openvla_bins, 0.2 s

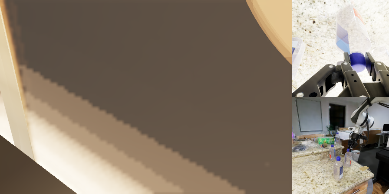R -52 -157 1257, -31 91 28, 65 42 -63, 30. Camera 739, 0 -83 -55

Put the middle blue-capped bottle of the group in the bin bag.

128 126 127 128 128 128 0
